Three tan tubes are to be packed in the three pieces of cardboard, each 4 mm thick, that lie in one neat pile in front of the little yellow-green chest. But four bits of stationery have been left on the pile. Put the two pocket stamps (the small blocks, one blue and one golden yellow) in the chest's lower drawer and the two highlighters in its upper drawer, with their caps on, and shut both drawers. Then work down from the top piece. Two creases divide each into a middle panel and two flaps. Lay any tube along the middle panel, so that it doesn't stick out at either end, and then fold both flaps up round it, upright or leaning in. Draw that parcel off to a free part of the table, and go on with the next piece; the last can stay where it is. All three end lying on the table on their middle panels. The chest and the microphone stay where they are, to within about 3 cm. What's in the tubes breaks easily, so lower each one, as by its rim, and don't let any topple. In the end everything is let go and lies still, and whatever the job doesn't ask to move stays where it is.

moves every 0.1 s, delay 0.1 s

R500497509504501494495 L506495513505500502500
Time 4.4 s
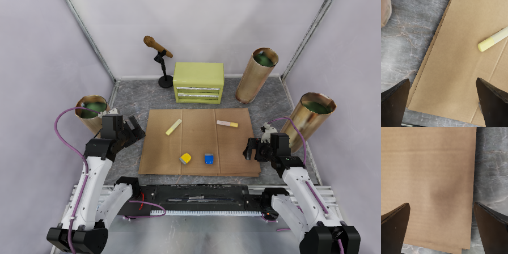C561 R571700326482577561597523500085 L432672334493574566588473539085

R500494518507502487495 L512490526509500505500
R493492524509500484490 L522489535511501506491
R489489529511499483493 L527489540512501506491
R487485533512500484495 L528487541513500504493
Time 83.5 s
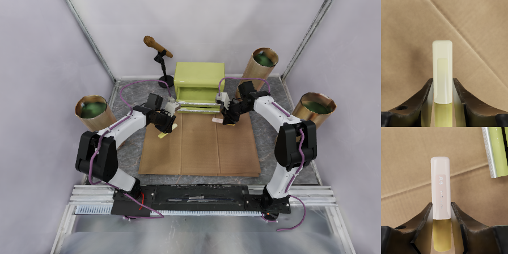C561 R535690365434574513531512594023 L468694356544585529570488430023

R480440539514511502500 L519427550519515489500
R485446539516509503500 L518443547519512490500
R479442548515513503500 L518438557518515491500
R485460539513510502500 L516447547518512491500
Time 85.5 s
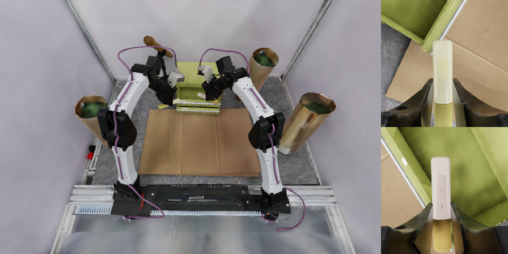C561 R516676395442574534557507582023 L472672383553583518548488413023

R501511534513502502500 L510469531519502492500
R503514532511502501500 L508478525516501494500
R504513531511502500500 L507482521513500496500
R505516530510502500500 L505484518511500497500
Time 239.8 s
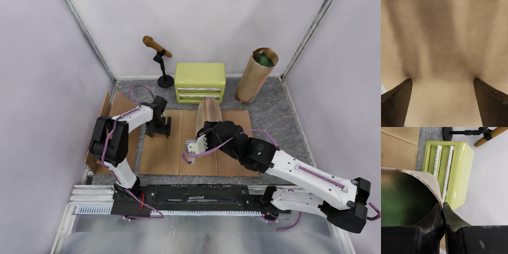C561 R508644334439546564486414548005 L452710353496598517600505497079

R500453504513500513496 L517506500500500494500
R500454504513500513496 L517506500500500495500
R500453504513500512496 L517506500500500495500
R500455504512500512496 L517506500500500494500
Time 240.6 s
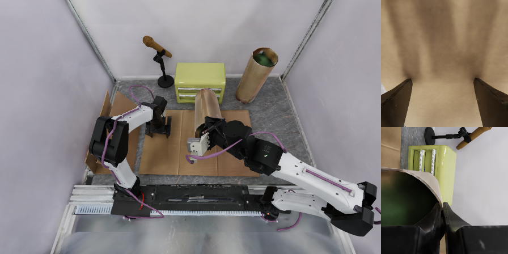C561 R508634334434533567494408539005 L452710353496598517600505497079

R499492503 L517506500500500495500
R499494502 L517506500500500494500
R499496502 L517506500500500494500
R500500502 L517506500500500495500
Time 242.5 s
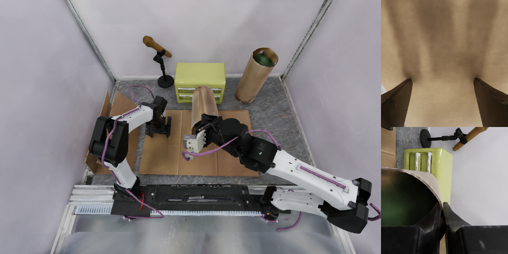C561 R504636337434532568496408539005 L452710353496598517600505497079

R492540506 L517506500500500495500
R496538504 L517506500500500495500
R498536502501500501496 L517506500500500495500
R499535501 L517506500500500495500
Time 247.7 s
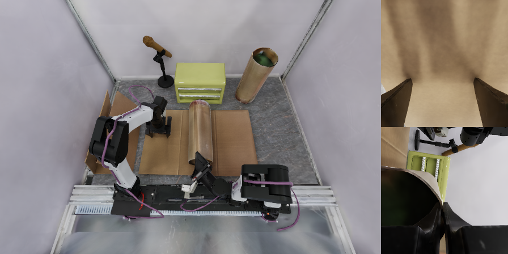C561 R499683316435504576484402491005 L452710353496598517600505497078

R501495493501504500496 L517506500500500495500
R500495495500503501496 L516506500500500495500
R500495497 L516506500500500495500
R499498500499502502496 L516506500500500495500
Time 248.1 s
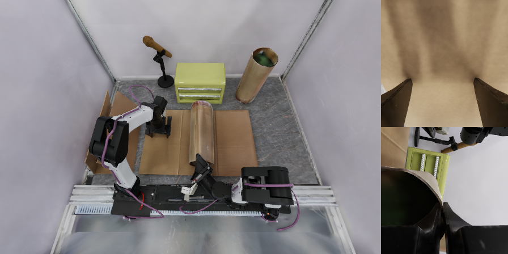C561 R500683314437504577482402491005 L452710353496598517600505497078

R499500502498501502496 L517506500500500495500
R499503504496501502496 L516506500500500495500
R499504505496501502496 L516506500500500495500
R498504504496501502496 L516506500500500495500
R497504503496501502496 L516506500500500495500
R497503503496501502496 L516506500500500495500
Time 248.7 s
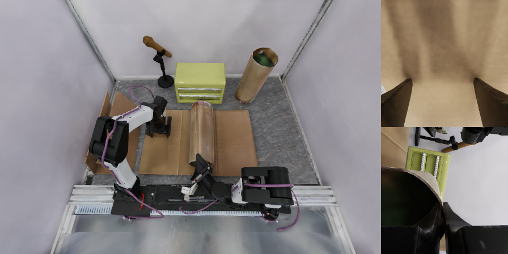C561 R500683315437504577482402491005 L452710353496598517600505497078

R497503503497501502496 L516506500500500495500
R497503502497500502496 L516506500500500495500
R497503502497500502496 L516506500500500495500
R497503502497500501496 L516506500500500495500
R497503502 L516506500500500495500
R497503501 L516506500500500495500
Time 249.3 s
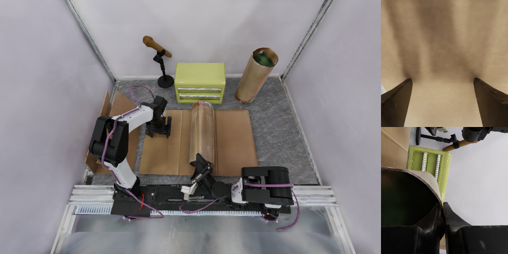C561 R500683315438505578484402493005 L452710353496598517600505497078

R497503500 L516506500500500495500
R497502500 L516506500500500495500
R497502500 L516506500500500495500
R498503499 L516506500500500495500
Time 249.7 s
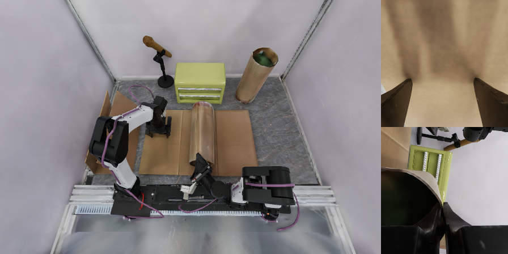C561 R500683315438505578484402494005 L452710353496598517600505497078

R498503499 L516506500500500495500
R498503499 L516506500500500495500
R498503499 L516506500500500495500
R498502499 L516506500500500495500
R498503499 L516506500500500495500
R498503499 L516506500500500495500
R498502499499499500536 L515498497498500495500
R498502499499499500536 L514489493497499496500
R498502499499499500530 L517481492496500494500
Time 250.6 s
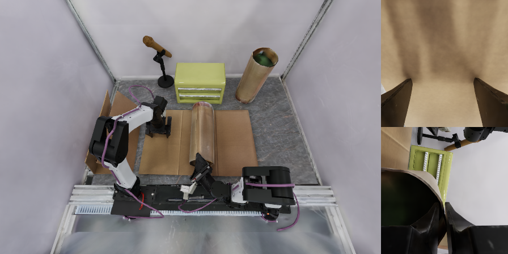C561 R500685315438508578481402495038 L452710353496598517600505497078

R499495500501500504500 L519473491496500492500
R502491497501502505500 L499471498496500491500
R504490493502504505500 L478472505497499492500
R505489491502504505500 L469474507498500492500
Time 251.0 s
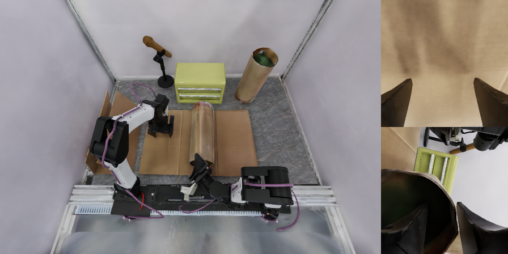C561 R500687315438510577479402496040 L456706352505599513600496496079

R504489485502504505506 L460482507498500494500
R504489482502504504506 L461490504498503494500
R505490479501505504500 L461497502497504495500
R503494474501504501500 L472497501498504496500
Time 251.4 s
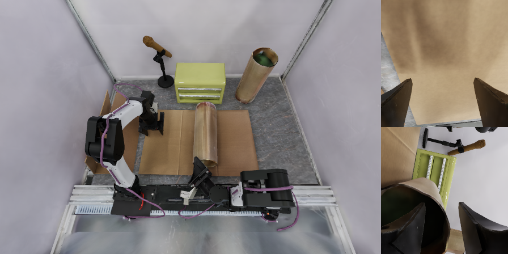C561 R499686309437509577479402494045 L443705355510599511599490501079

R502497470501503498500 L485497498498505498500
R502485475501503498505 L496495496499505499500
R503471483501503499505 L500493496499504499500
R508455495502507501500 L499493497
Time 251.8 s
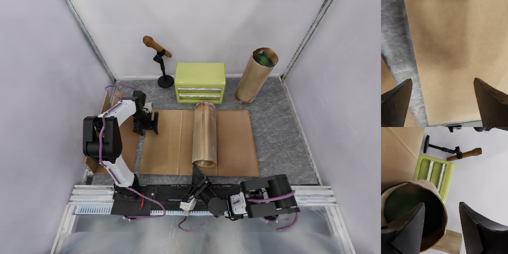C561 R497686300435512575475403493050 L439706355512599510599488499079

R511449500502508501500 L499493497
R522467502497512500500 L499493498
R533487503492514500500 L500494500
R541499504487517504506 L500495502
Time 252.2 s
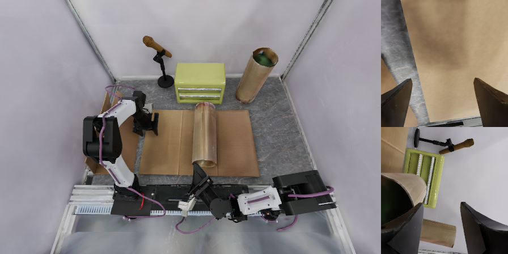C561 R501672300439510579481402498050 L439705354512599507599488497079

R544502505485518507506 L500496502
R544500506484519510508 L500497501
R545499506483520512500 L500497501
R546501505483521512506 L500497501
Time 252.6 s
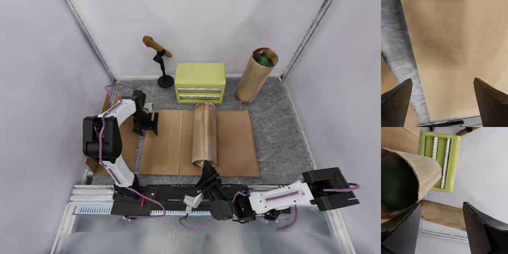C561 R511672301449520584491402518059 L439705354512599507599488497079

R548503506483521511500 L500498502
R550504506483521510506 L500498501
R552503507484521509500 L500498501
R550502507483521510505
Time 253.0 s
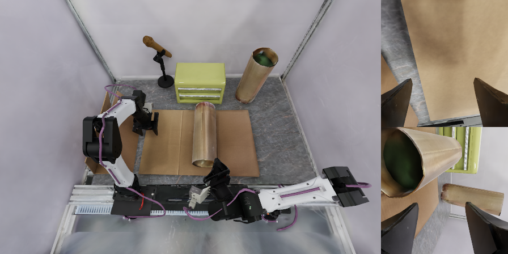C561 R521672302460532586507408537065 L439704354513599508599488497079

R548503507482521510500
R545504506481520510506
R543505504481519510500
R540503504481518511506
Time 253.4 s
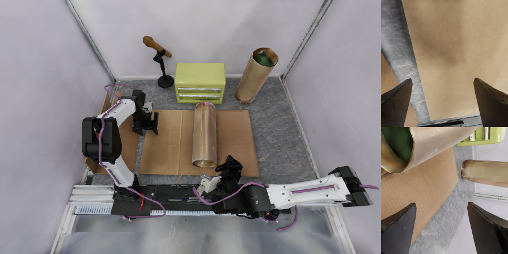C561 R533673305473545585525418552071 L439704354513599508599488497079

R536502504482518512500
R532502505482517512505
R528503505481516512500
R525505507481515511500
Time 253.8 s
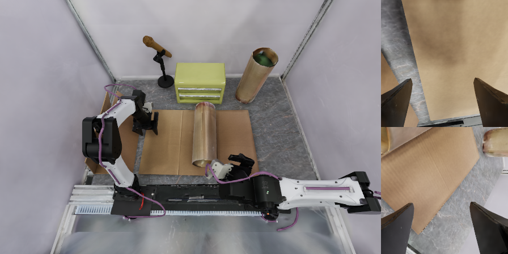C561 R545675307484560578548436560077 L439704354513599508599488497079

R522506509482513512500
R519507512483512512500
R516507515484511511500
R512508519485510511500
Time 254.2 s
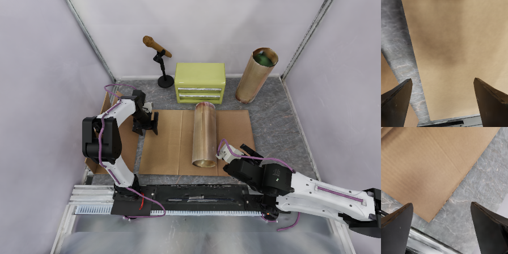C561 R553678311491572569566452558077 L439704354513599508599488497079

R509509523486509511500
R507509527487509511500
R505510530488509511500
R504509532489509511500
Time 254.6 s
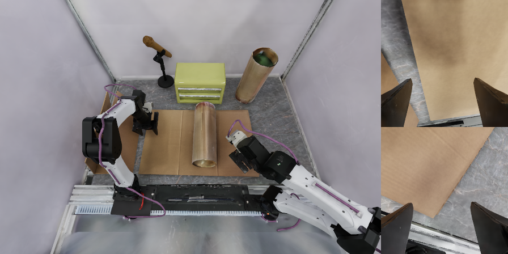C561 R561685318498584554581471550077 L439704354513599508599488497079

R504509533490509511500
R505509534490510512500
R505509534491511512500
R505510535491511512500
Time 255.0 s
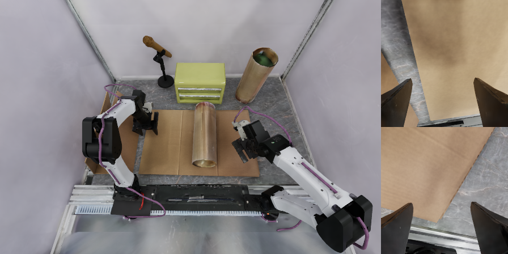C561 R564690325498591541590484540077 L439704354513599508599488497079

R505511534490511511500
R506512534490512511500
R506512534490514511500
R506513533489515512500
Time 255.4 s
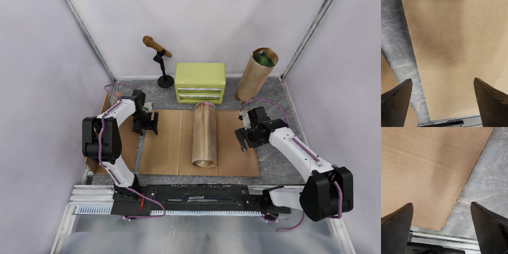C561 R568696334495596526596498526077 L439704354513599508599488497079

R505513531489515511500
R503508521492510509500
R502506515493509507500
R502504511494508506500
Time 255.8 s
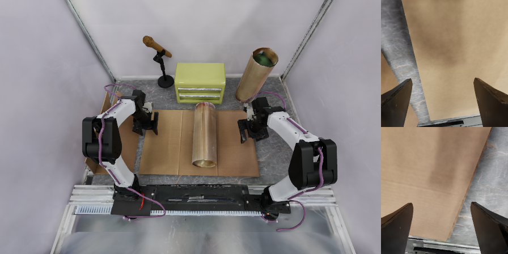C561 R569701342489598517599509512077 L439704354513599508599488497079

R504503514494508505500
R505505512494507504500
R504503506495505503500
R503501504496503503500
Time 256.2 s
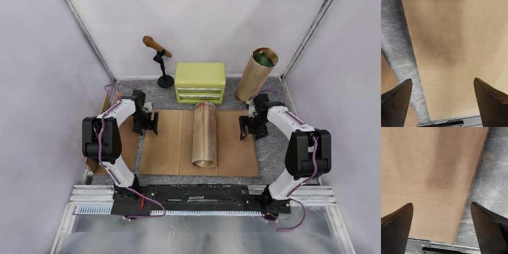C561 R570703347486598512599513502077 L439704354513599508599488497079

R503500504497503502500
R504500507498503502500
R504501507497503502500
R504501507497503502500
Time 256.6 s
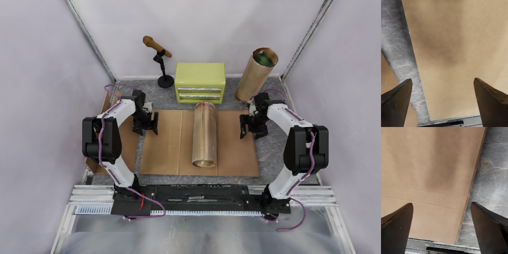C561 R571704349485598510599515498077 L439704354513599508599488497079

R504500505498502502500
R503499501
R502497499
R501497499
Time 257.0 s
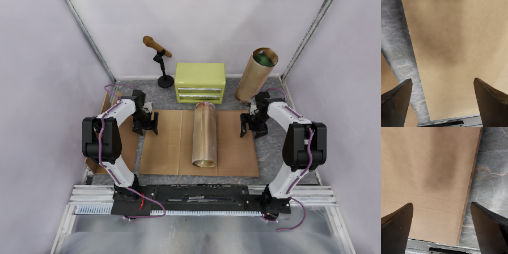C561 R571705350484598509599517496077 L439704354513599508599488497079

R502497499
R502497499
R502497499
R501497500
R501498500
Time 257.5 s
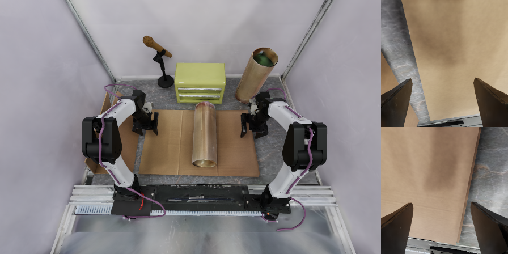C561 R572705350484598508598517495077 L439704354513599508599488497079

hold
hold
hold
R497504501500500497500 L499506501500500498500
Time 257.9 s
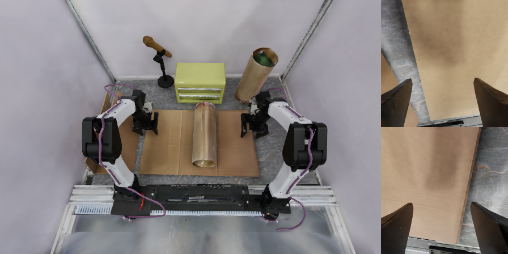C561 R572705350483598508598517496077 L439704354513599508599488497079

R494509501500500496500 L498512501500500496500
R494509501500500496500 L499512500499501496500
R495513501500501496500 L498515500499501496500
R495516500500501495500 L498515500
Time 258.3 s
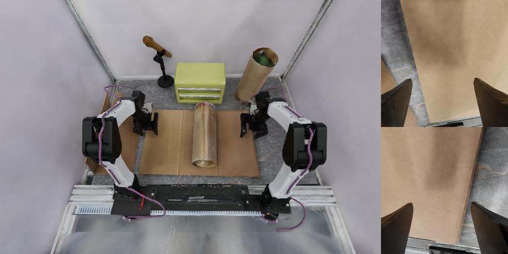C561 R571705350484598509599517496077 L439706354515599508599485497079

R497518499500501495500 L499514500
R498520497499501496500 L499513500
R499521495498501496500 L499512501
R499521495497501497500 L499511501
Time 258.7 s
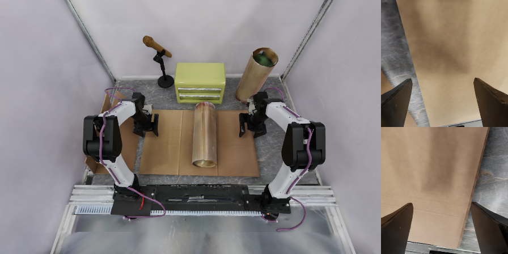C561 R570706351485598511599516497077 L439709354516598508599484497079

R499520495497501497500 L499511500
R499519495498501497500 L498511500
R499518494498501497500 L498510499
R499516494498501497500 L498508499
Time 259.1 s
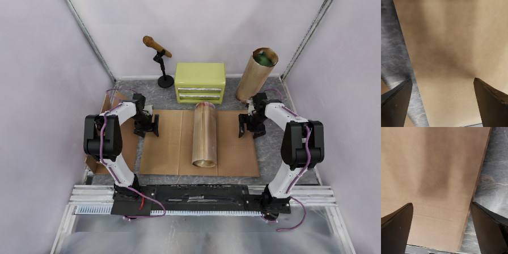C561 R570709352485598510599516497077 L439711355516598508599484497079

R499515494498501497500 L498507499
R499514494498501497500 L498507499
R499513493497501497500 L498507499
R499513493497501497500 L498507499
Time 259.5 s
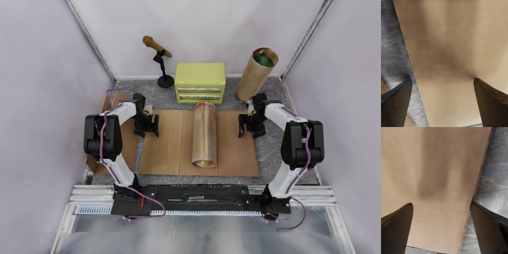C561 R570709352485598511599516497077 L439711355516598508599484497079

R499513493497501497500 L498507499
R499511494497501497500 L498507499
R500507496 L498507499
R500505497 L498507499
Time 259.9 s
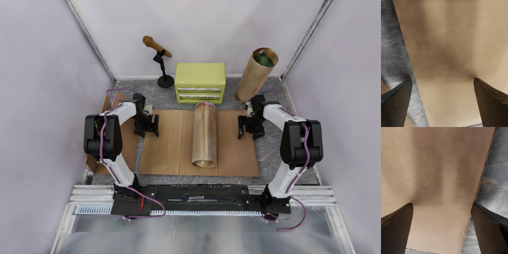C561 R570711351488599510599513496077 L439711355516598508599484497079

R500504497 L498507499
R500504497 L498507499
R500504497 L498507499
R500503497 L498507499
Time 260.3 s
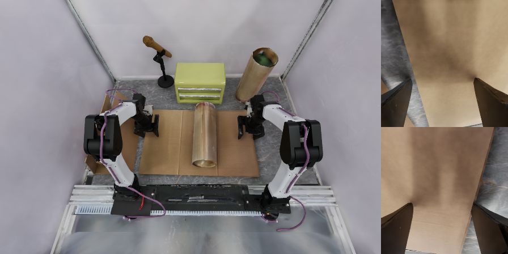C561 R570711351488599510599512495077 L439711355516598508599484497079

R500503497 L498507499
R500503497 L498507499
R500503497 L498507499
R500503497 L498507499
R500503497 L498507499
R500503497 L498507499
R500500497 L499501499
R500497497 L500495499
R497497497 L506495498
R494497497 L511495499
R490498498 L515496499
R487499498 L517497499
R487499498 L514498500
R488499498499500503500 L508498501
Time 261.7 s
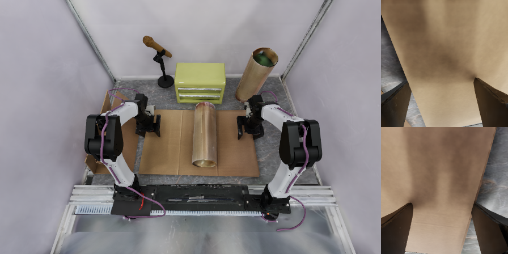C561 R570712351492599510600508496077 L441711354515598508599485496079

R488497498499500505500 L508496501
R488495498499500505500 L508495501
R488489498499500505500 L507489501
R489484498499500505500 L506483501
R487475498499500506500 L507475500
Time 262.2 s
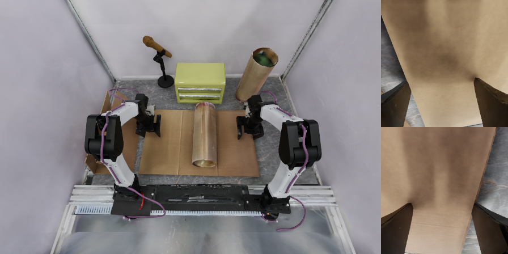C561 R570712351493599510600507496078 L441711354515599508599485496079

R486466499499500506500 L509467500
R485458499500500508500 L511461500
R484452501501500509500 L512458500501499497500
R482449501502500510500 L515458499501499497500
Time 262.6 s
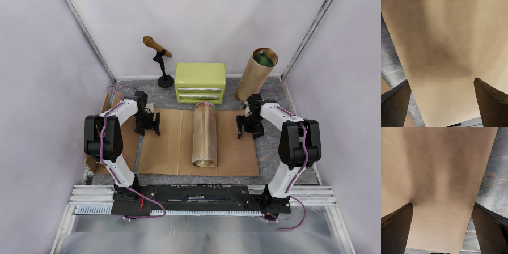C561 R569708350493599507600508495078 L442704354515599507599485497079

R479445501503500511500 L516460499501500497500
R484449500504500511500 L511468499502500497500
R488456500504500510500 L505475500502500497500
R492463500504500510500 L501481500502499496500
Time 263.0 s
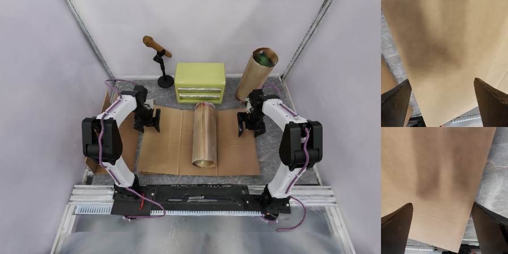C561 R568701350491599507599509495078 L443697354515599507599485497079

R495468500503500509500 L498483501501500497500
R498469500503499509500 L496484501501500497500
R500468500504499508500 L494484501501500497500
R501468501504499507500 L492485501
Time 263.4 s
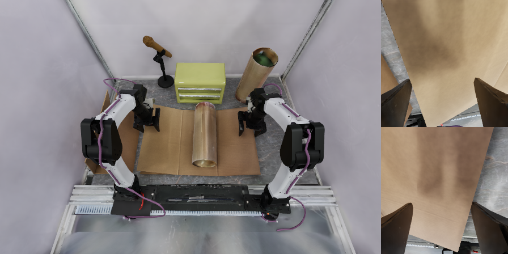C561 R568700349488599505599512494078 L443695354516598506599484497079

R501470504506499506500 L493486502
R501470506507499504500 L496487502503501499500
R501471508508499504500 L499488503503501499500
R501471509508499503500 L499488503503501499500
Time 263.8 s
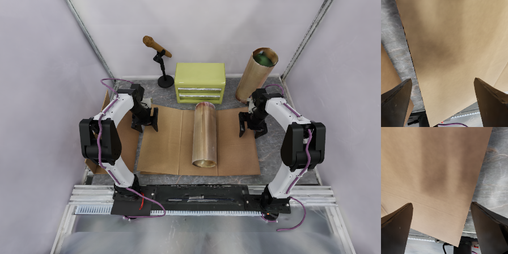C561 R569700348486599502599514494078 L441695354517598506599484498079

R501471509508499503500 L499488503503501499500
R501472509508499503500 L499488503503501499500
R501475508508499503500 L500489503503501499500
R500484505505499502500 L499492502
